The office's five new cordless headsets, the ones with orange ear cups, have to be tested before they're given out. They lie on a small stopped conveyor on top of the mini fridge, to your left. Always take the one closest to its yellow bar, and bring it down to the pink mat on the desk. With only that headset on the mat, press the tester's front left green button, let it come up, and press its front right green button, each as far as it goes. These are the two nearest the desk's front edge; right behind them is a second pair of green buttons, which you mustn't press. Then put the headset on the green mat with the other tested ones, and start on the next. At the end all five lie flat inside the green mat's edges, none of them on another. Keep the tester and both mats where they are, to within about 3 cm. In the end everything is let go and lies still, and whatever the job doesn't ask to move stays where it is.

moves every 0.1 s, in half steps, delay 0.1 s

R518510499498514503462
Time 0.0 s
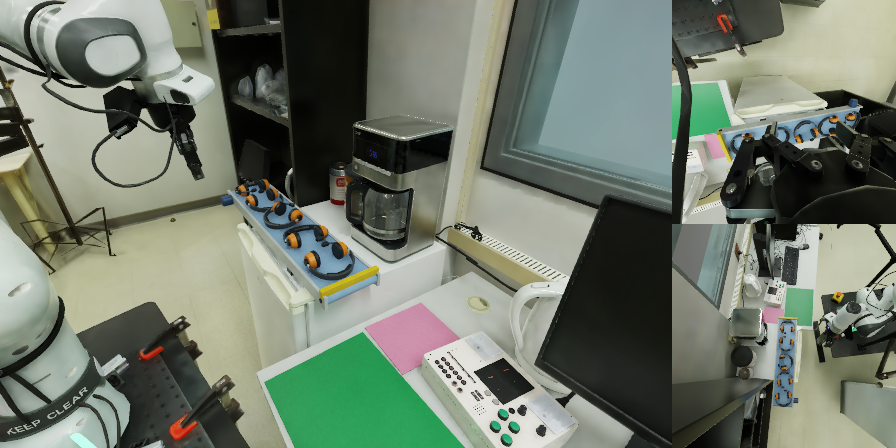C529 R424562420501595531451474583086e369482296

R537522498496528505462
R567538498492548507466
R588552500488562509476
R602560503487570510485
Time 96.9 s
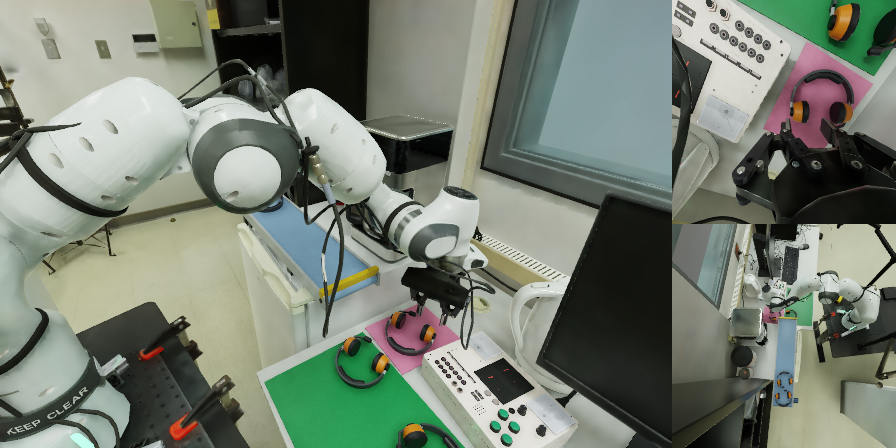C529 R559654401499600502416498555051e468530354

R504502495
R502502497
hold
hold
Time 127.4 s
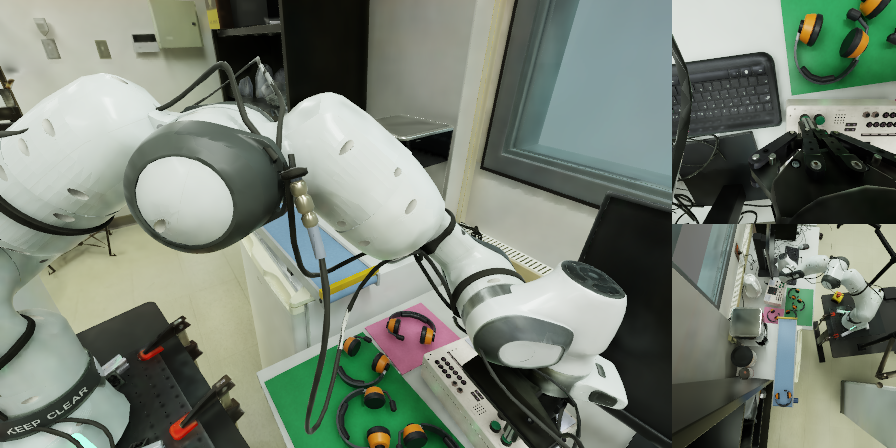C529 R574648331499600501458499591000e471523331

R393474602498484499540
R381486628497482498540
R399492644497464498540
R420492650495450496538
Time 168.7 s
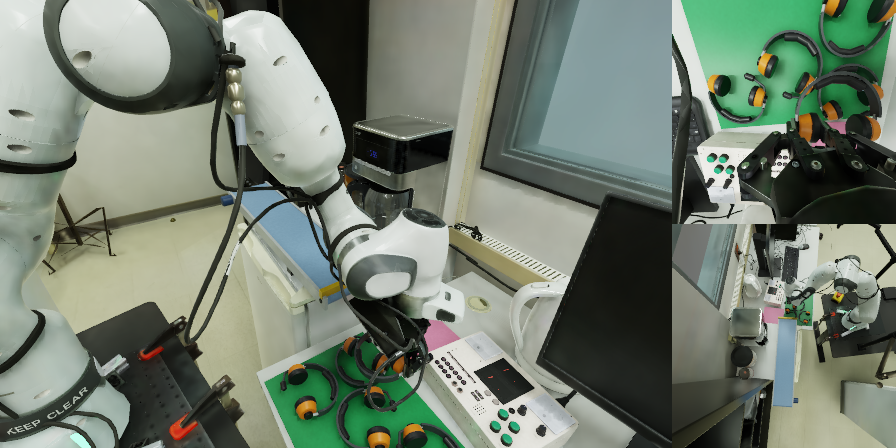C529 R531648356501600498455502589036e455499339

R445476326504490501490
R466478328504490501490
R480482333504490501490
R489486337504490501490
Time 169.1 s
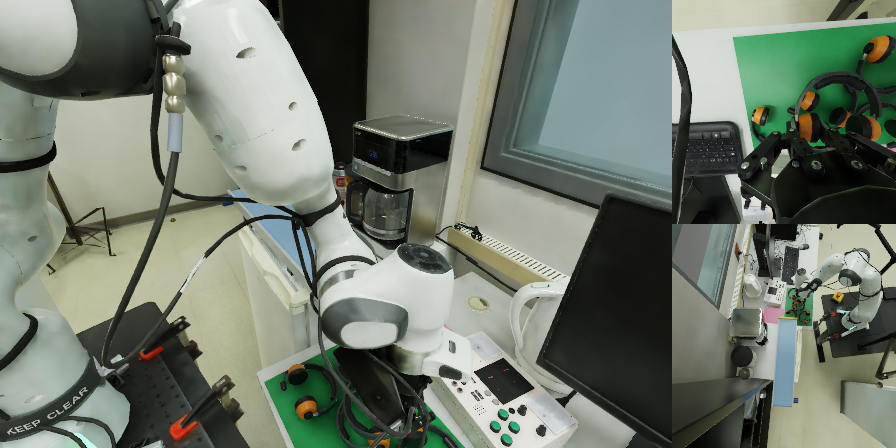C529 R528648325500600498452502588036e453496327

R492506360504492501490
R494528380506492499490
R497542425506494499490
R499552462507494500490
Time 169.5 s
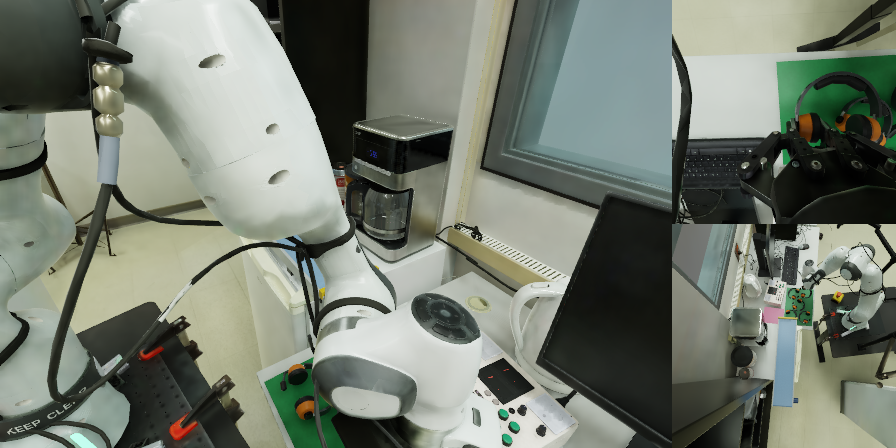C529 R527650306500600498451502587036e455497320

R500538493506494502490
R501522508504494501490
R502504514506494499490
R500494513506496499490
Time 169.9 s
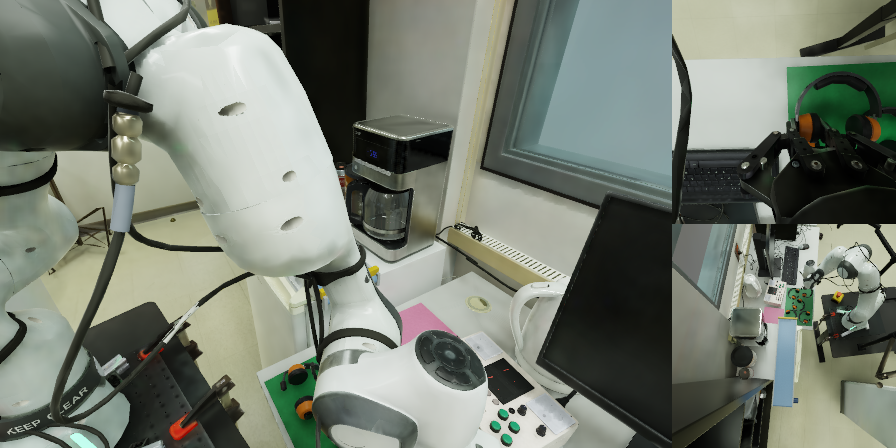C529 R528656304500600498451502587036e458501317

R497490510506496499490
R495490509506496499490
R495490506
R495490504
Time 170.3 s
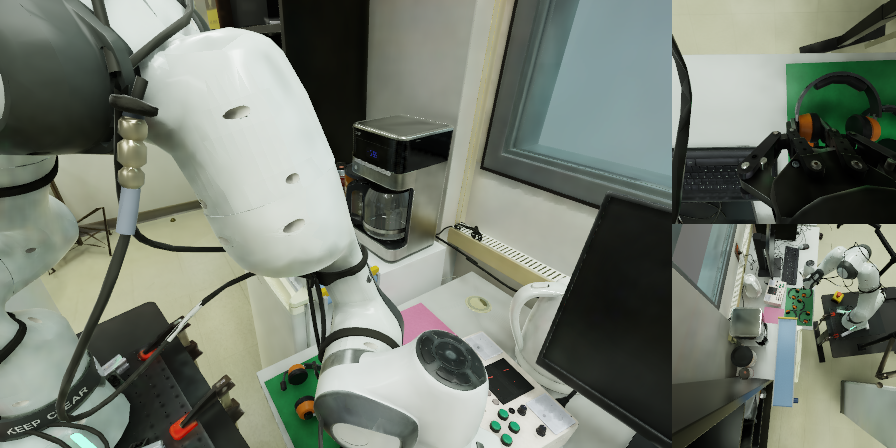C529 R528656305500600499449501586036e458501317

R494490501
R494490501
R493492502
R490494503
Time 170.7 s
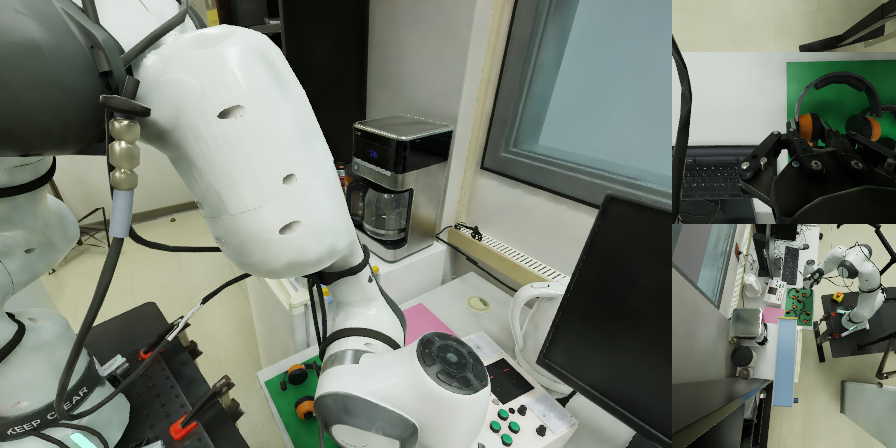C529 R529655305501600500449500586036e458501316

R490498503
R492500501
R494500501
hold
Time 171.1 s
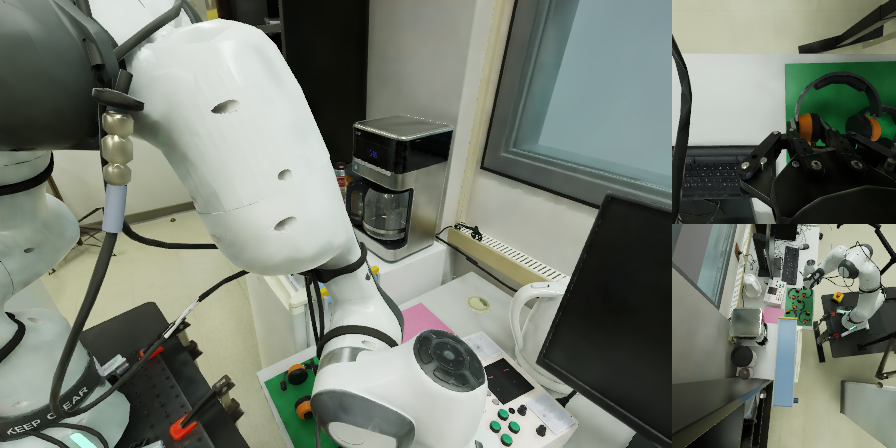C529 R527655305500600500449500586036e457500316

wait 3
R500518497
R496534495
R498554493
R499572492
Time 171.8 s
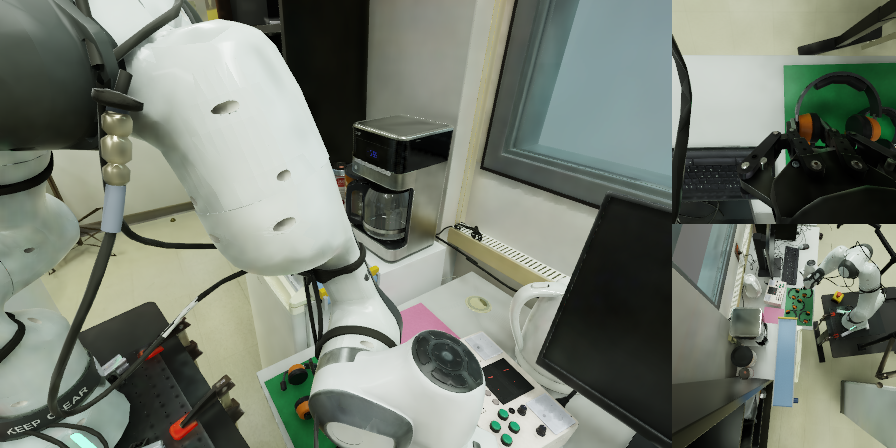C529 R526656305499600501449499586036e458501316

R506576492
R513574493
R519556495
R524540496
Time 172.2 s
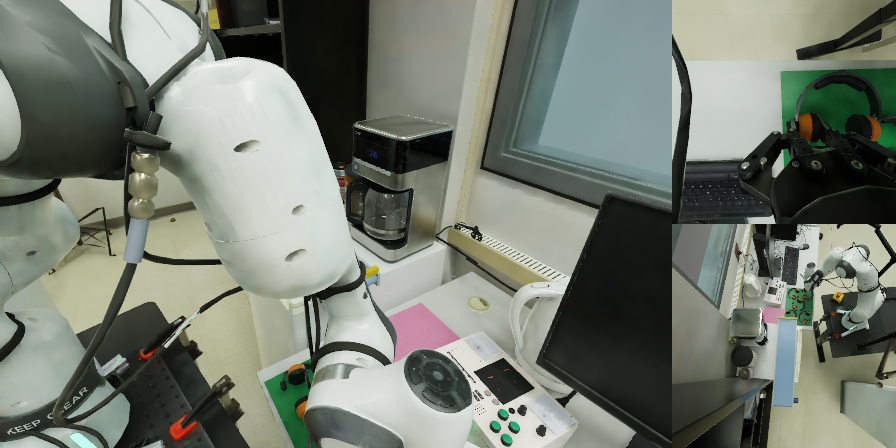C529 R524664304498600500449499586036e461505316

R522526497
R522520497
R521518496
R518518496
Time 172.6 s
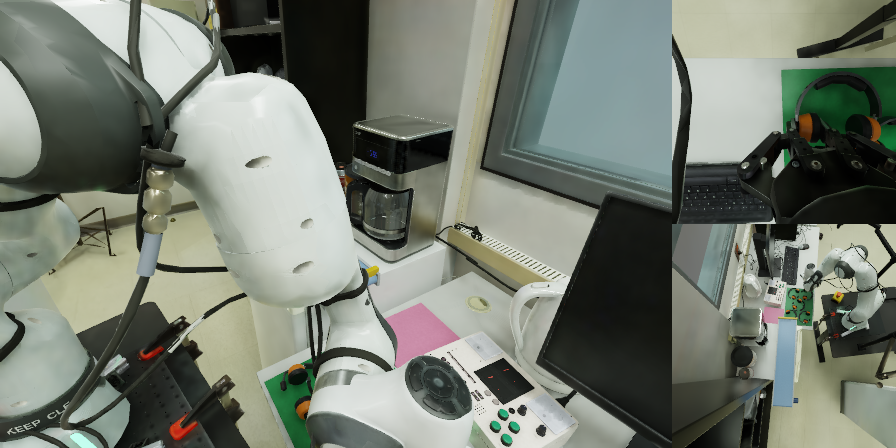C529 R525665304499600500449499586036e463507315

R515518497500500497515
R510514497500500497515
R506502499500500500515
R503492500500500500509
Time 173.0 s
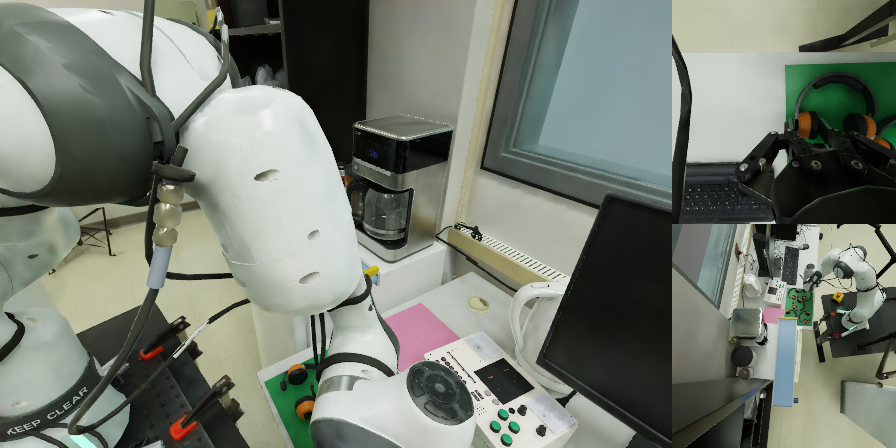C529 R527667304500600500449500586050e463508315

R499464502
R494440501
R492398501
R483362502
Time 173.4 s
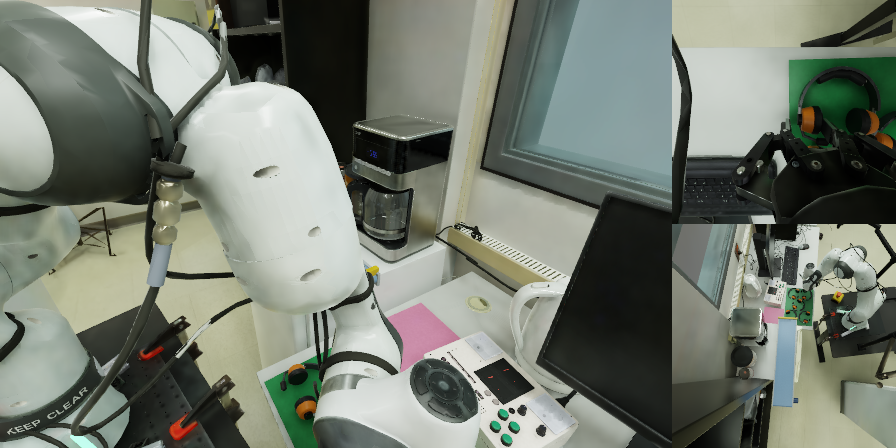C529 R530663304502600500449501586051e461505315

R475346503
R465342503
R459370501498500506500
R456400501498500506500
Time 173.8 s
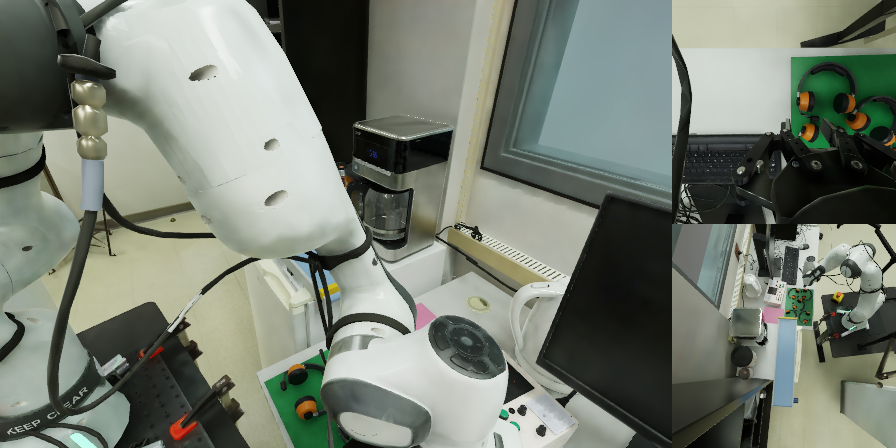C529 R532643304503600501449501586051e453496316

R456440501498500506500
R459468501497500508500
R462486501497500508500
R466492499497500508500
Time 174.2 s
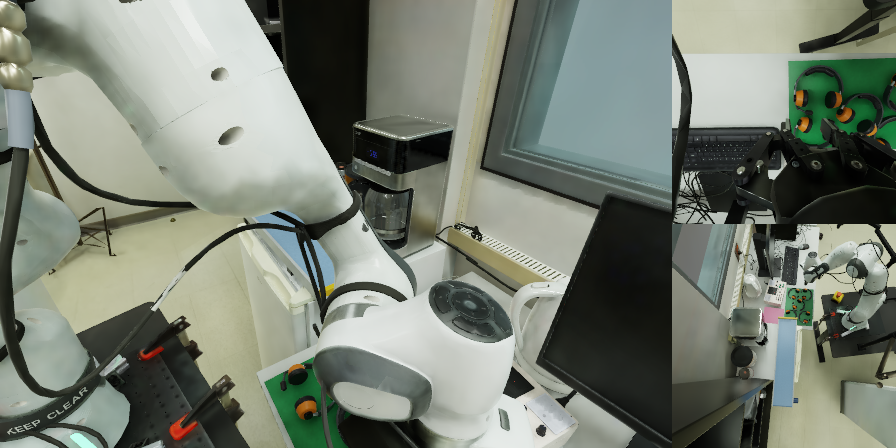C529 R531637304503600501449500586051e448491317

R468490498497500508500
R471490498498500506500
R476488499
R483488499
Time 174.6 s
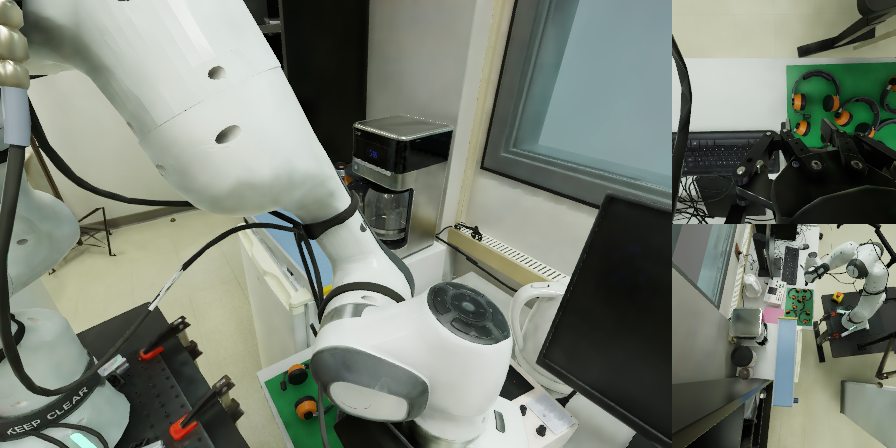C529 R528637304501600501449499586051e447490317

R489490501
R496494499
hold
hold
